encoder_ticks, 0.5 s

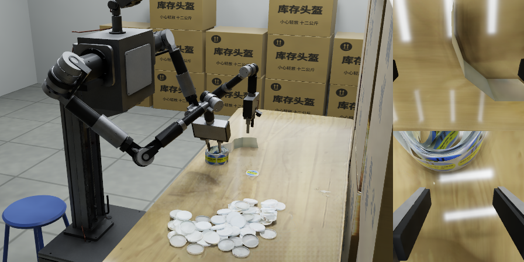R joints 139 -103 -131 -75 41 99 -33, 384 112 98, 0 40 -91, 100 -3 -1, 43. L joints -111 -86 103 -111 -10 130 -18, 466 422 105, -1 1 -100, 1 -100 -1, 82. Camera 953 -1675 868, -32 88 -34, 94 34 0
3625,879,555,1191,2514,3176,1675,43,788,1064,3215,787,1935,3532,1849,82

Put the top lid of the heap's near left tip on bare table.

3715,960,578,1271,2526,3237,1652,52,791,1063,3218,784,1937,3533,1847,82
